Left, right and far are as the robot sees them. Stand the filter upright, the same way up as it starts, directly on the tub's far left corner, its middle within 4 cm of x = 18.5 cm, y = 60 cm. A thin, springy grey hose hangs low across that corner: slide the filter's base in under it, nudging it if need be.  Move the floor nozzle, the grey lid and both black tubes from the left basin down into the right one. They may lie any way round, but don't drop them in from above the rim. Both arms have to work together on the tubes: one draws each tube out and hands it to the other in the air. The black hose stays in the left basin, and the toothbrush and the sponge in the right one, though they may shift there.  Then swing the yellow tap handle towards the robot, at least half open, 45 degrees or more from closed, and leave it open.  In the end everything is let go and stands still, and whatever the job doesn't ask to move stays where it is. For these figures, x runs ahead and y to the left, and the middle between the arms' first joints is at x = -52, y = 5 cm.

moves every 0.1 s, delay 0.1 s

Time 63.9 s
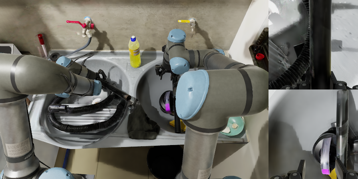C556 R531733424493600505599507491052 L449757430556582515549453573031

R429393450503503509500
R437402455503502508500
R448416450502501508500
R459430449501502507500
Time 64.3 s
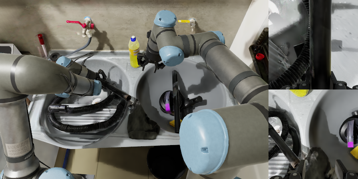C556 R509700409484598509598517489052 L449757430556582515549453573031

R458426445501502507500
R482466474501501503500
R495492494
hold
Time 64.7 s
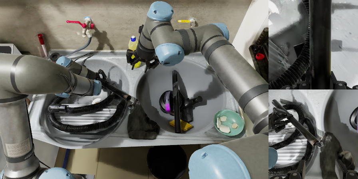C556 R498680395477597511596524487052 L449757430556582515549453573031

hold
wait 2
L510490496502503498490
L535465484508512492490
L566431463517523483490
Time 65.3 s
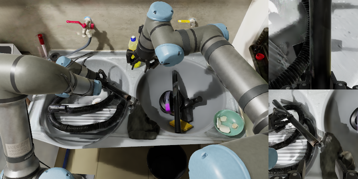C556 R498680395477597511596524487052 L451755430558580515550451571031

L589402438525533476490
L561429452518523482490
L560422438520525481490
L555416420523528478490
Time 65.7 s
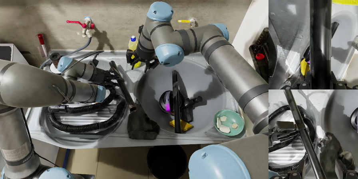C556 R498680395477597511596524487052 L476727413579561510553425539031

L549425427521525480490
L533436428519523482490
L523446434516520484490
L522445430516520484490
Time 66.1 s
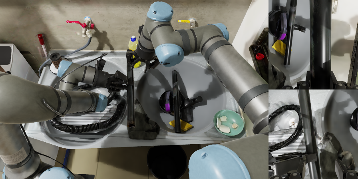C556 R498680395477597511596524487052 L491701387592539497539408503031

L509476467507509492490
L502495491501502498490
hold
hold
